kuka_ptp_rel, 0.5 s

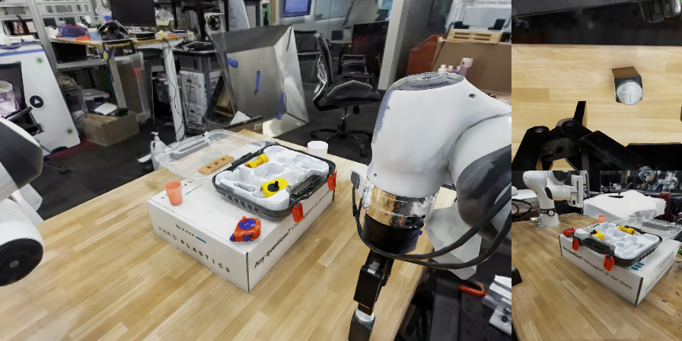R joints 8 -9 7 -175 5 165 14, 285 70 120, -1 0 -100, 9 100 0, 89. Camera 264 453 543, 47 -73 -49, -85 -53 -3

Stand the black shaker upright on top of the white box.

PTP_REL {A1 0.12, A2 0.48, A3 -0.20, A4 -0.02, A5 -0.23, A6 0.46, A7 0.13}
